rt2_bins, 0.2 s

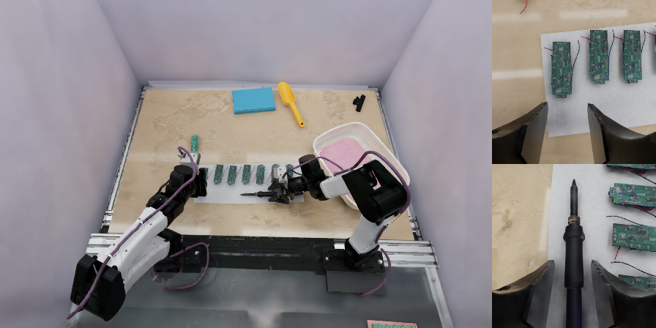R 227 -31 24, -5 91 -41, 100 6 1, 42. L 236 234 81, 76 -11 -64, -7 -99 9, 45. Camera -163 24 977, 47 4 -88, 5 -100 -2

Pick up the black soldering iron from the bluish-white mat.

0 127 127 124 127 129 128 135 128 128 128 128 128 128 125
